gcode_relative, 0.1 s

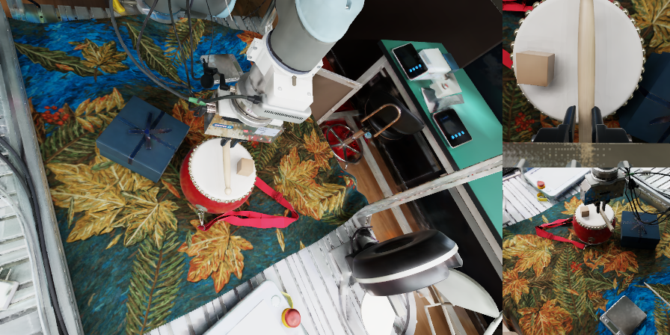R 554 -41 160, -1 0 -100, -33 -94 0, 15. Camera 772 -317 668, -24 50 -83, 38 84 40

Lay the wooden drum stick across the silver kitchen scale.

G91 G1 X0.5 Y0.0 Z6.2 A0.0 B0.0 C0.0 S0.0
